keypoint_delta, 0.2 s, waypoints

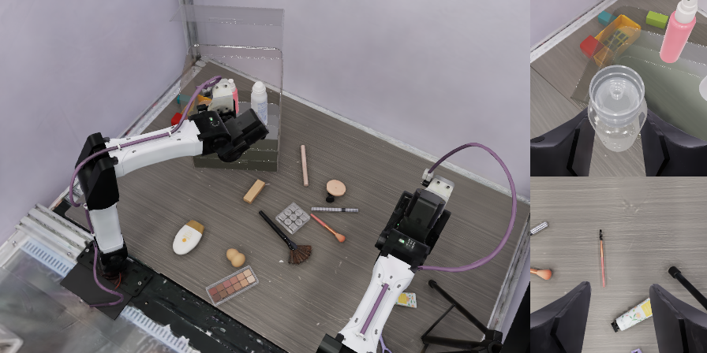R 328 989 506, 40 64 65, 85 -1 -52, 51. L -128 974 796, -28 34 90, 96 6 28, 37. Camera 1215, 0 84 54, 100 0 0

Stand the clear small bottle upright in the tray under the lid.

R500500500496500503504500498 L492482534484483499520489510
